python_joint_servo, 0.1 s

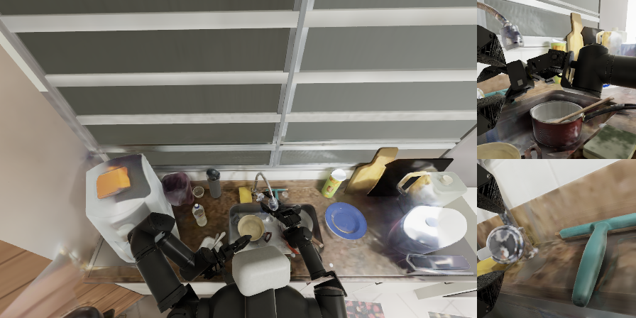R joints -18 -19 19 -89 -136 6 -31, 620 -79 194, 74 56 -37, -51 13 -85, 69. L joints 62 143 16 -151 8 43 53, 333 10 290, 55 -80 -23, -13 19 -97, 35. Camera -40 46 1378, 63 1 -77, 0 -100 -2
right.servo_j([-0.318, -0.340, 0.335, -1.552, -2.370, 0.112, -0.536])
right.gripper.move(0.069)
left.servo_j([1.087, 2.488, 0.276, -2.643, 0.139, 0.753, 0.923])
left.gripper.move(0.035)

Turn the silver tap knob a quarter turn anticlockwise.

right.servo_j([-0.337, -0.360, 0.375, -1.539, -2.391, 0.092, -0.511])
right.gripper.move(0.070)
left.gripper.move(0.036)
